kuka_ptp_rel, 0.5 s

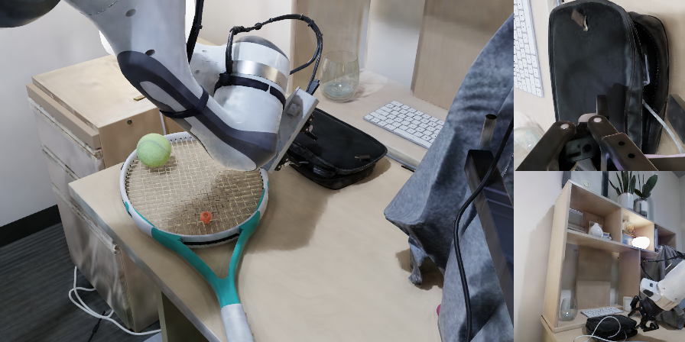R joints 6 56 -18 -80 -97 179 28, 818 -66 74, 69 -27 -67, -62 25 -74, 52. Camera 37 -460 604, 70 45 -55, 54 -84 0

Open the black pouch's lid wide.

PTP_REL {A1 -1.62, A2 2.90, A3 1.69, A4 3.33, A5 3.93, A6 -0.72, A7 -4.62}
